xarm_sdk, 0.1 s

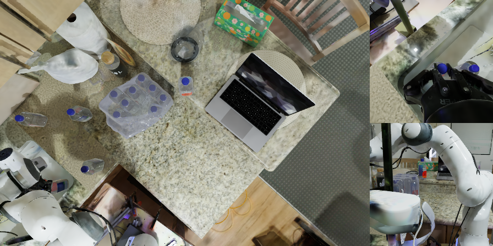R 562 28 238, -37 46 -81, 80 60 -2, 31. Camera 152 -590 1481, 3 -4 -100, -82 -57 0
arm.set_servo_cartesian([561.7, 28.2, 238.2, -178.5, -36.0, 126.3])
arm.set_gripper_position(298)

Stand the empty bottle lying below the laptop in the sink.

arm.set_servo_cartesian([563.0, 27.8, 208.6, -179.9, -34.9, 127.7])
arm.set_gripper_position(2)
